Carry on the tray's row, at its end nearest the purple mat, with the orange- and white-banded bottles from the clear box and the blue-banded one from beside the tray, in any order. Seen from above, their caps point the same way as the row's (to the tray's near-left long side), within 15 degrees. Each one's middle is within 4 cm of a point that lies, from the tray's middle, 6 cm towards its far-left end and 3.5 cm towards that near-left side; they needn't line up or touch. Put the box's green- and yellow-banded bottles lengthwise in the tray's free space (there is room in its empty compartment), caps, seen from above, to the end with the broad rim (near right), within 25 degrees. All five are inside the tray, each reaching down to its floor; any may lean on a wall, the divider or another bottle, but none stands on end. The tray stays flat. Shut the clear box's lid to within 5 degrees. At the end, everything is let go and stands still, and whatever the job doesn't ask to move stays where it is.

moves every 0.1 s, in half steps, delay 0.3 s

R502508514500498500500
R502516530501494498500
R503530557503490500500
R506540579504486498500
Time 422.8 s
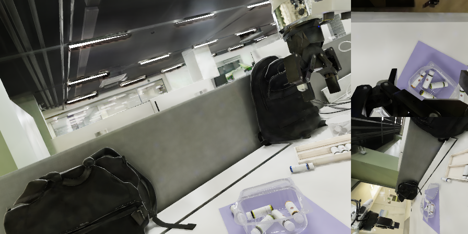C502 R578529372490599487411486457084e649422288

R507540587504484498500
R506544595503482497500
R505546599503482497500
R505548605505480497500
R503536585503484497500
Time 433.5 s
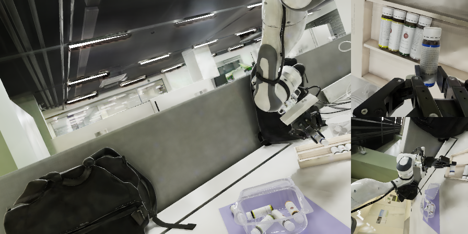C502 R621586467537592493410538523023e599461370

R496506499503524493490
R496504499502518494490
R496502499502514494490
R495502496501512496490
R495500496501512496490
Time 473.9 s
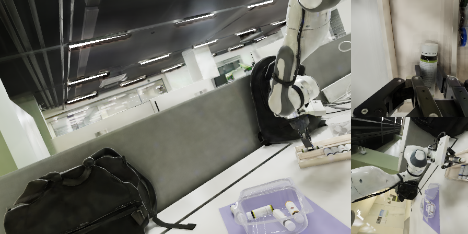C502 R617599482511599509450513414022e618466381

hold
hold
hold
hold
hold
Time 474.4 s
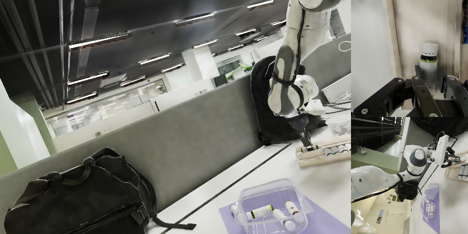C502 R617599483512599509449514415022e618466381

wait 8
R500500497500500500514
R500500497500500500507
R500500497500500500507
hold
hold
hold
R498484496
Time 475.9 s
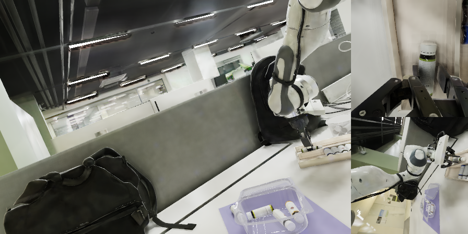C502 R617599483512599509449514415029e618466381

R497468495
R481444479500506500500
R468422464500512500500
R447404434499520502500
R435394409496526502500
R435410399496526502500
R440428395494526501500
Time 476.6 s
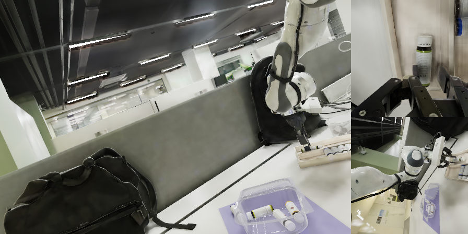C502 R614594483511599510447515417029e617463379

R446448398497526500500
R470464422497518500500
R469472426497518500500
R465476428497518500500
R455476425499522502500
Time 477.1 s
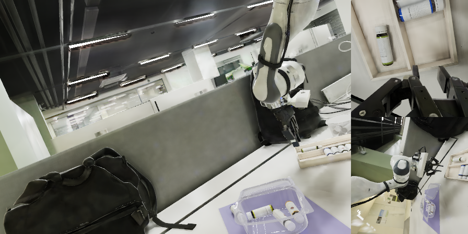C502 R599582469511599508435513425029e611450368

R464478440500516500500
R461476437500516500500
R459476436502518501500
R451476430502520501500
R464478443502516501500
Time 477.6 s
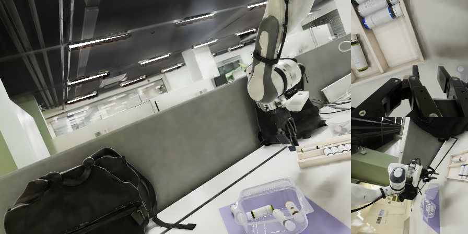C502 R590580457511599505427512433029e608445362

R460478442502516501500
R458478440503518503500
R452478433503520503500
R463478447503516503500
R460478445503516503505
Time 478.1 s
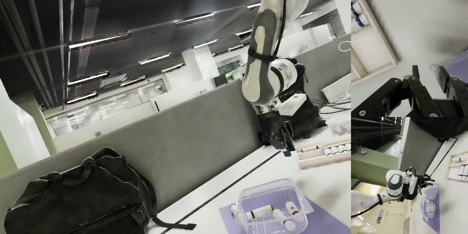C502 R580579446511599504420511440029e605441356

R458476443502518504505
R451478437502520504500
R462478449502516504500
R457478445502516504500
R454478442502518504500
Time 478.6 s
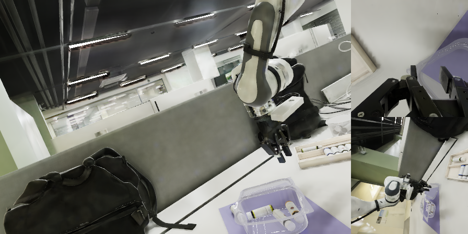C502 R570578435510599503414510449034e603438351

R445478435502522504500
R457480448502516504500
R454480445502518504500
R454480442500518503500
R446480436502522504500
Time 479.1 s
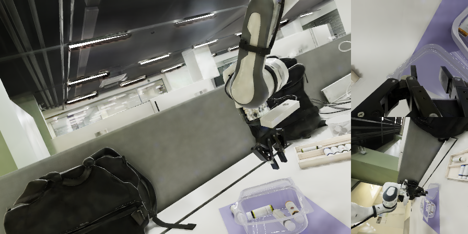C502 R560576425510600502410510458034e601436345

R457480448499516504500
R454482442499518504500
R452484438499520504500
R444484429499522504500
R454486442499518504500
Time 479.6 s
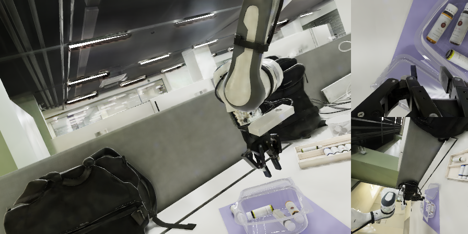C502 R551575415509600502406509468034e599434341

R457504442498520506500
R460520445498526506500
R465526451498526506500
R475544464498522506500
R487554482498518506500
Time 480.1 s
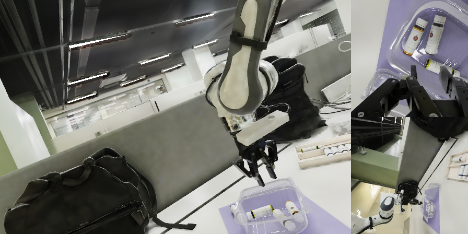C502 R542576404508600502403509478034e597434337

R494558495499516504500
R497554500499512504500
R496546502499508504500
R493538502499506504500
R493530502499504504500
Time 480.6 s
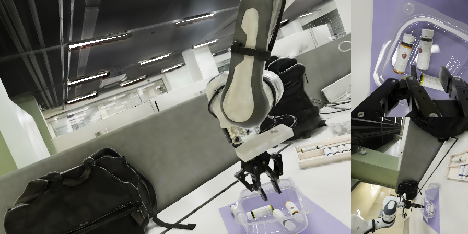C502 R539582399507600501401507488034e594436337

R492524504499504504500
R492522504499504504500
R492520504498504506500
R492522504498504506500
R492518504496504505500
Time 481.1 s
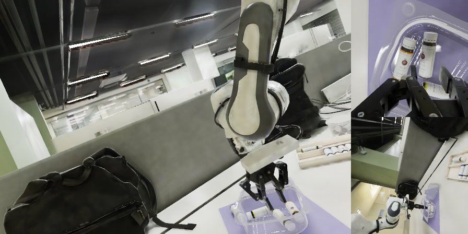C502 R540589398508600501401508490034e590439339

R493514505
R492508507
R489504507
R488502508
R488502508
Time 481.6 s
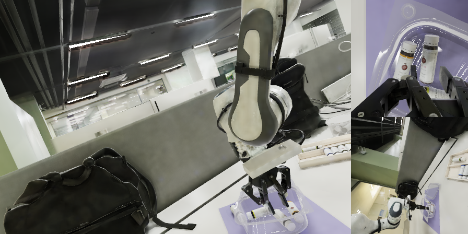C502 R541592398508600501401508491034e589441340

R490502510
R494502508
R495502506
R497502503
hold
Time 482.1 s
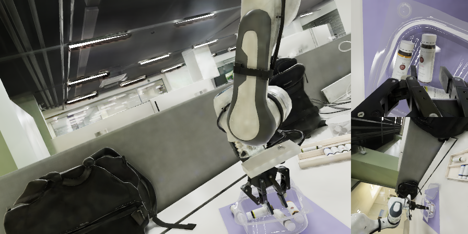C502 R540592398506600500400506493034e589441340

hold
hold
hold
hold
R501508498501502498500
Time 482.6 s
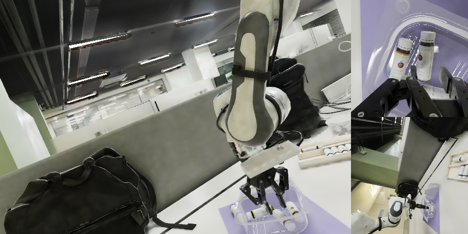C502 R539593399505600500400505492034e589442341

R500518497501506498500
R501526498
R498528499
R497526500
R497522500
R497520500
R497518500
R497518500
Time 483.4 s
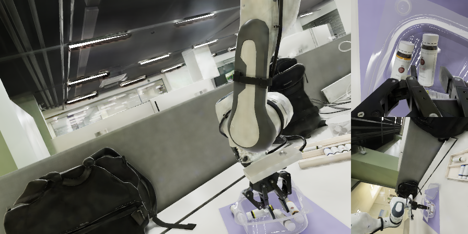C502 R540596398506600499400506493034e587443342

R497514500
R498510499
R500506500
hold
R500502500502504501466
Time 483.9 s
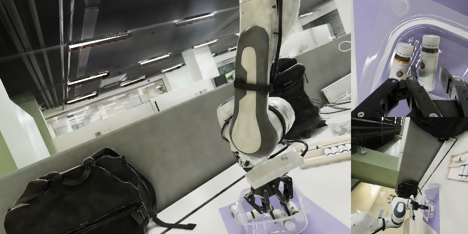C502 R540599398506600500400506493034e585445342

R500502500502502501466
R500502500502502501469
R501502498500502500477
R501502498500502500478
R501502498500502500478
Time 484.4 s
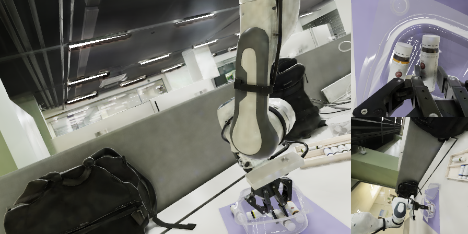C502 R539600398506600500400506493023e585446343

R502486501
R502470504
R504446508
R506422512
R508384512500502497490
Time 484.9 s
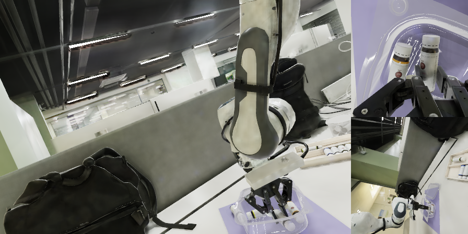C502 R539600399505600500400505494022e586445343

R515354510498504493490
R542350524498510486490
R567358538499516482490
R584402549499516482490
R590442557499514482490
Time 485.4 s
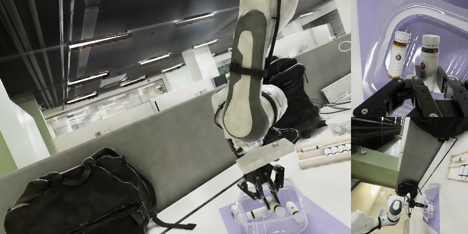C502 R538588402505600500400505497022e590440341

R590474557499510482490
R569486542500506484490
R566492546498506486490
R568494552498506486490
R577496564498508483490
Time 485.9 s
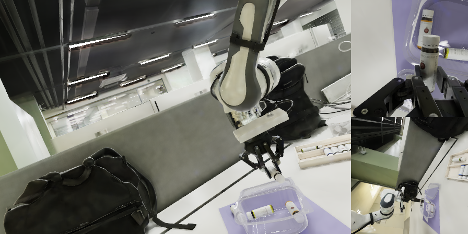C502 R551575412511599499401511507022e598434338

R564494554500504484490
R564494557497504485490
R566494558497504485490
R575494566498506483490
R563492556498502486490
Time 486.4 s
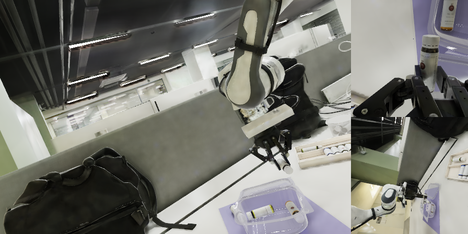C502 R562576420516599498402516514022e598436342

R567492557497502485490
R569492558497502485490
R577492567495502483490
R564492554496500486490
R566492558496500486490
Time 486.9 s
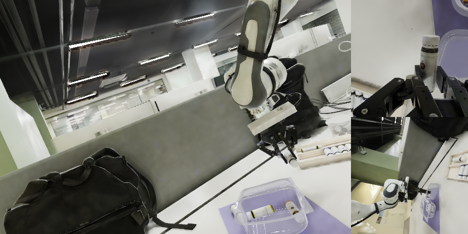C502 R572577429520598497404520521022e598438346

R570492559497502485490
R577492567495502483490
R564490554496500486490
R566492558496500486490
R569492561495502483490
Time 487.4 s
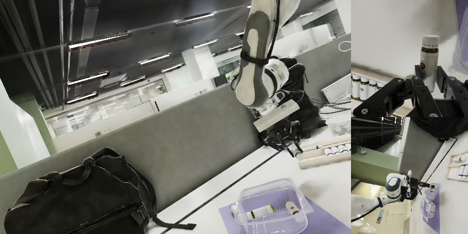C502 R583578438524597496407524526022e598442352

R577490567495502483490
R566490556496500486490
R567490557496500486490
R570492559494502485490
R577492567494504482490
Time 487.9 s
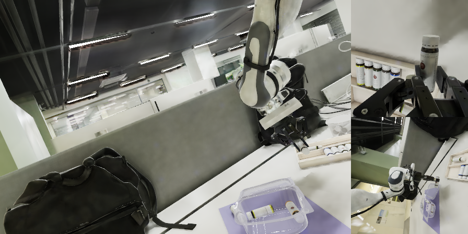C502 R595580449528596494410529532022e598447358

R563490556494502485490
R562500557494502485490
R560506553494502485490
R558508552494502485490
R547504543496502486490
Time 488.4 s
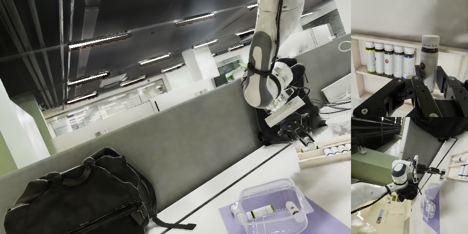C502 R606581459532594492414533538022e599453365

R532510531496500486490
R518512519496500489490
R511512512496500489490
R508510509496502489490
R509506508496504492490
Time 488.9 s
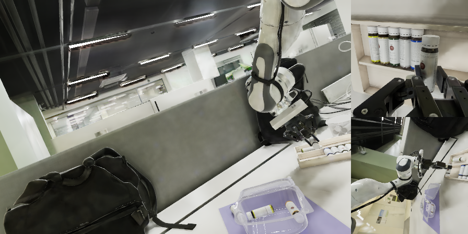C502 R614586466536593490416537540022e600461371

R508498506496502492490
R508496506498502493490
R506494505497502495490
R506496505497502495490
R506496505
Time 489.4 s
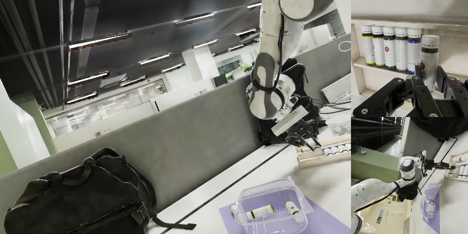C502 R615591466539592489418540541022e599466373

R505492504
R502488504
R502484504
R502482504
R502482504
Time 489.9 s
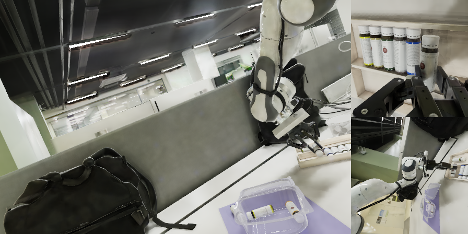C502 R615594466540591489418541541023e598467373

R503482503
R503484503
R503488503
R504492501
R503496500
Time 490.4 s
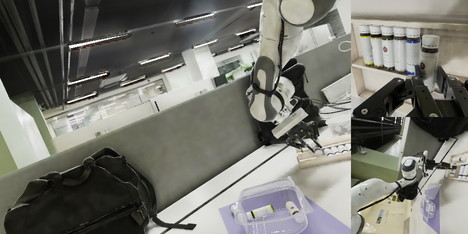C502 R615593467540591488419541541023e598468374

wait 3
R501508498
R501512496
R502518494501498498490
R502520494
R501516496
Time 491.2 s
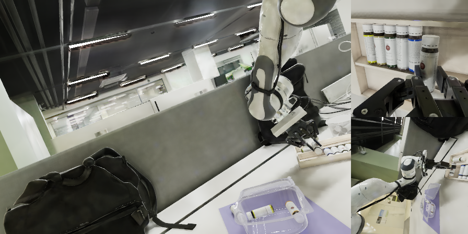C502 R615592467541590487419542541023e598468374

R500518497506496499490
R498518499506496499490
R500516497506496499490
R501516496506496499490
R502518494506496499490
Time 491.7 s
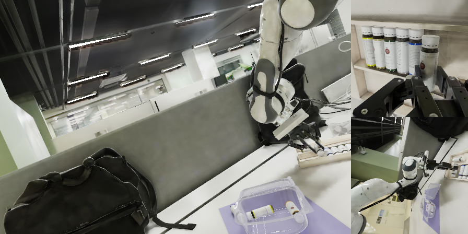C502 R616594466542590486419543540023e598469374

R502514494506498499490
R502510494
R501504496
hold
hold
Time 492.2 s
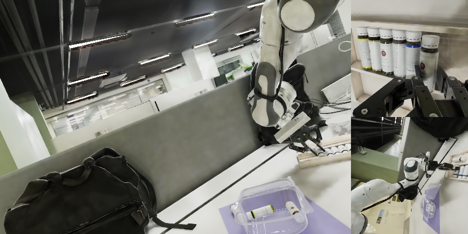C502 R616597465542590487419543540023e597470374

hold
R501498496
R503496497
R504496495
R504496495
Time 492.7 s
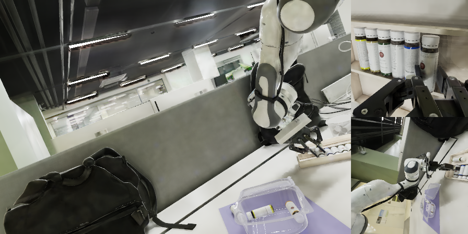C502 R616598466542590489419543540023e597470374

R503496497
hold
hold
R498500499499500502514
R498500499499500502507
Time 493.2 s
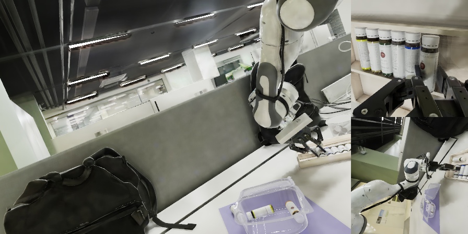C502 R616598465542590490419543540023e596470373

R498500499499500502507
hold
hold
hold
hold
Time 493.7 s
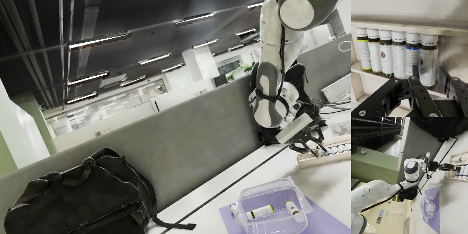C502 R617598465542590490419543540029e597469373

R492486501
R485472503
R468450492505506504500
R452434479508514506500
R428420455515526510500
R410412433520534514500
